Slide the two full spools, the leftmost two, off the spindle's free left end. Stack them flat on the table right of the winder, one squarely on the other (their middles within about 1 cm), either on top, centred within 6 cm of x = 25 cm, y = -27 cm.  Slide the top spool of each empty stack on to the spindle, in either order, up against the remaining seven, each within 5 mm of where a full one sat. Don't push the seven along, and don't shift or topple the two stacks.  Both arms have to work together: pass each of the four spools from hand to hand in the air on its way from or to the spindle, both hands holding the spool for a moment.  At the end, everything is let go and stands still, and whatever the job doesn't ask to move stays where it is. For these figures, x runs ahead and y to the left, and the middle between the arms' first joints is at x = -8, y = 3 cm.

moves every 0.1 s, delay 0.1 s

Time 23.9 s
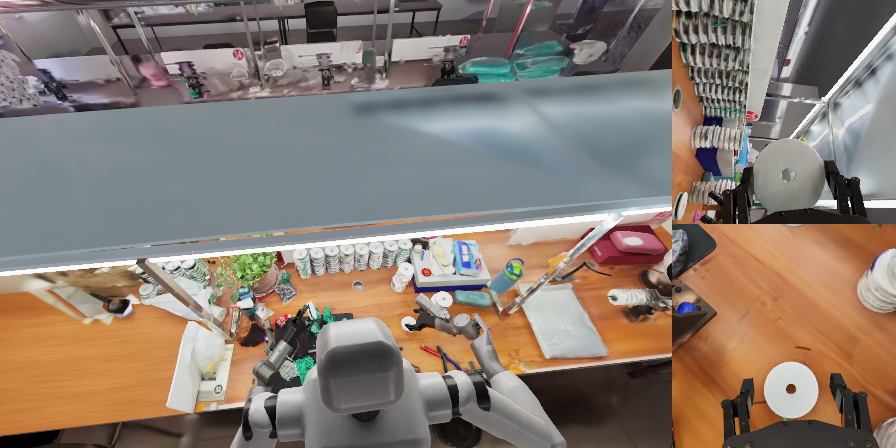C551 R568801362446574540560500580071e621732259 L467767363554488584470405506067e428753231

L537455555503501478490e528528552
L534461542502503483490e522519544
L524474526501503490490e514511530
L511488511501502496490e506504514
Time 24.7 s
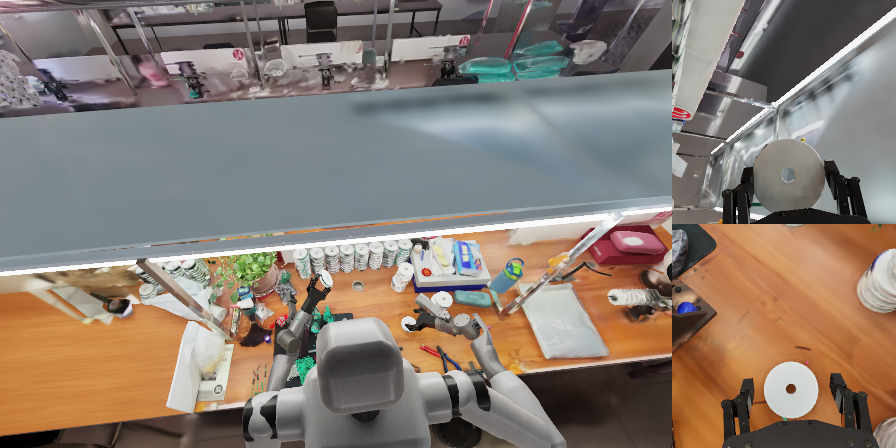C551 R568801362446574540560500580071e621732260 L480750384550470582444418504067e438764251

hold
R495498503500501503500e498503500
R479493511500503509500e493512505
R457485521500505518500e486523512
R436474531500506526500e479532521
R420461538499504531500e473537531
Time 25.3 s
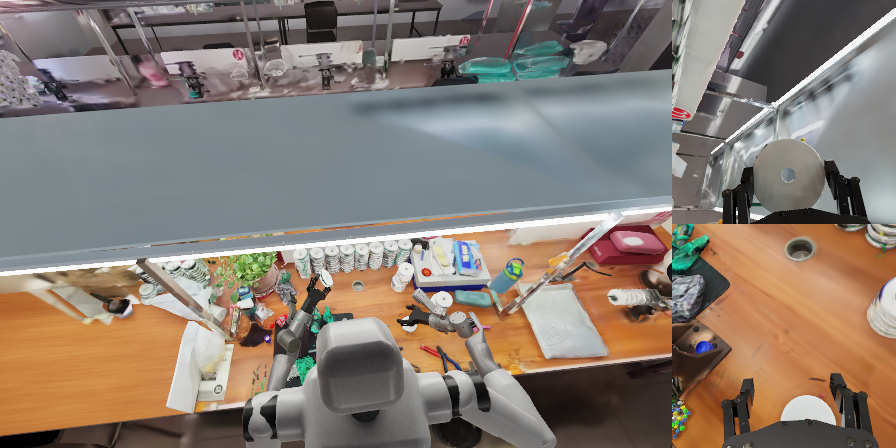C551 R556796367435563543563513577071e617738263 L480750385549470582444418504067e438764251

R408447540499501534500e468537541
R401433538499497535500e465533549
R401425529498492533500e463527554
R408423520498489529500e464519554
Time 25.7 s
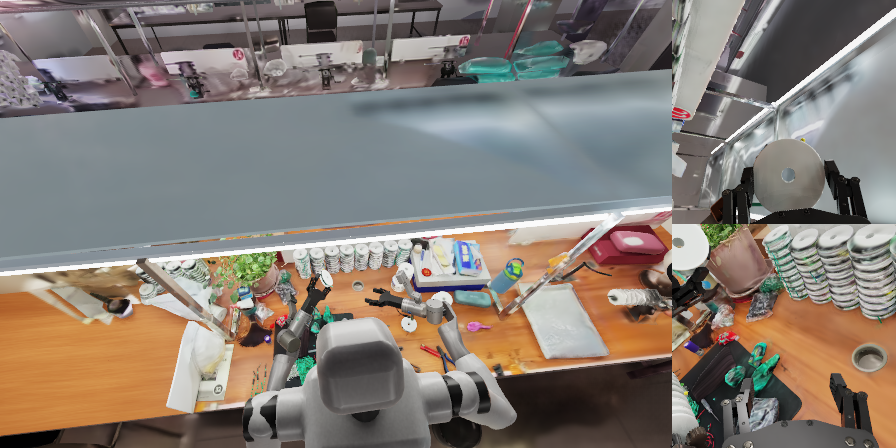C551 R519774380413528540549545575072e605751278 L481750385550470582444418504067e438764252

R421428511499489523500e468511549
R439443504499490516500e475505539
R462464500500493509500e484501525
R484486500500497503500e494500511
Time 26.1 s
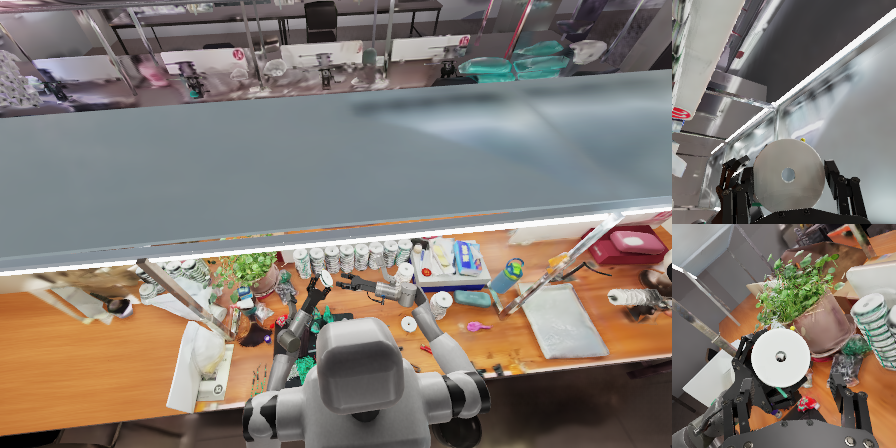C551 R491748383404501526522559578072e593756294 L481750385550470582444418504067e438764252

R496498501
hold
hold
hold
